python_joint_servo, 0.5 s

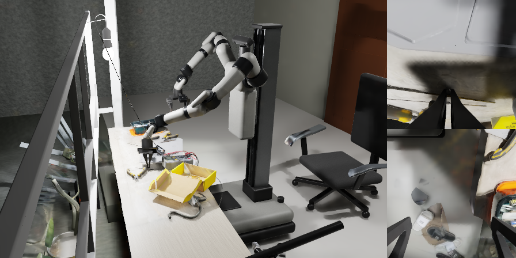R joints -62 105 -83 -131 -5 15 -54, 242 -350 139, -1 2 -100, 100 -1 -1, 89. L joints -48 0 -63 -47 -55 34 -79, 557 108 10, 9 44 -89, -98 21 0, 5. Camera 939 1749 816, -33 -88 -34, -93 36 0
right.servo_j([-1.088, 1.825, -1.454, -2.279, -0.085, 0.264, -0.941])
right.gripper.move(0.089)
left.servo_j([-0.840, -0.007, -1.104, -0.821, -0.951, 0.594, -1.382])
left.gripper.move(0.005)

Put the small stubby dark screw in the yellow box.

left.servo_j([-0.932, 0.009, -1.204, -0.909, -0.838, 0.675, -1.447])
left.gripper.move(0.000)
